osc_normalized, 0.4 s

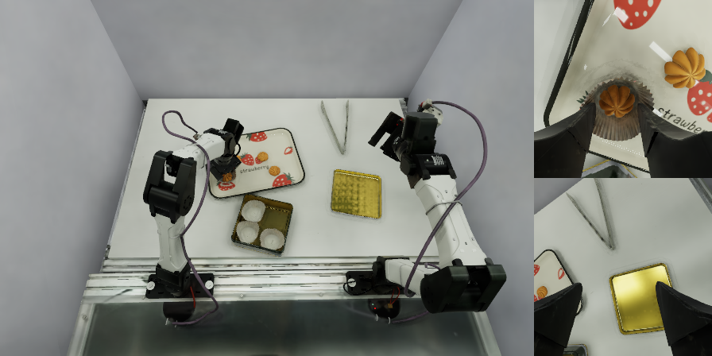R 345 -316 260, 81 -18 -55, -40 -87 -30, 83. L 387 188 32, 27 25 -93, 68 -73 0, 44. Camera -169 45 952, 50 -1 -86, -1 -100 0

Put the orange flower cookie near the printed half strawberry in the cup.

[0.000, 0.000, 0.000, 0.000, 0.000, 0.000, -1.00, -0.067, -0.041, 0.461, 0.026, -0.072, -0.141, -0.06]
